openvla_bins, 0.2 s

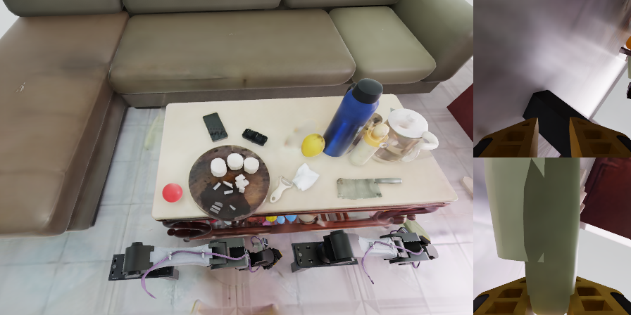R 903 408 1090, 82 -16 56, 22 -81 -54, 16. L 209 499 1123, 78 18 60, 48 -79 -39, 19. Camera 1290, 0 -53 -85

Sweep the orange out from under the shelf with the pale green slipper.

128 134 123 129 128 131 1 128 128 128 128 128 128 51
